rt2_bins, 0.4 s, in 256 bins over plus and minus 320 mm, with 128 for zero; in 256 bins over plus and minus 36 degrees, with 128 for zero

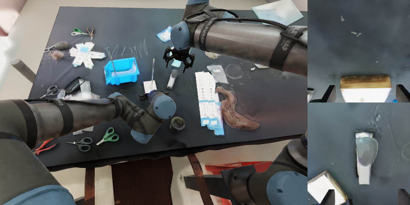R 583 -256 120, -19 10 -98, -48 -88 1, 87. L 507 -125 20, 63 0 -77, 0 100 0, 85. Camera 124 -17 656, 45 -15 -88, -17 -98 8

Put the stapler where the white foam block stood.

0 128 128 128 128 128 128 0 122 128 135 128 128 128 7
